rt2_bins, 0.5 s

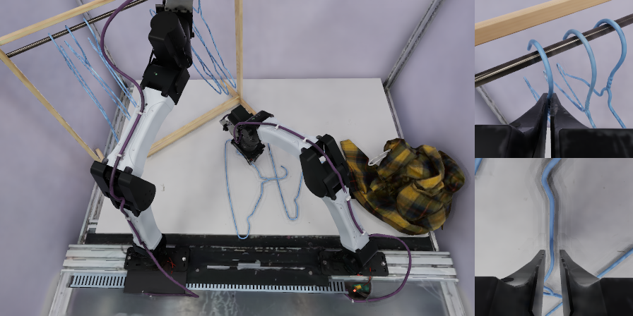R 356 12 31, 18 17 -97, 69 -72 0, 17. L 526 211 514, 97 16 18, 19 -97 -17, 4. Camera -160 16 962, 49 4 -87, 3 -100 -3

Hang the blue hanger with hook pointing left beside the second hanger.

0 128 128 128 128 128 128 205 128 129 128 128 127 129 255
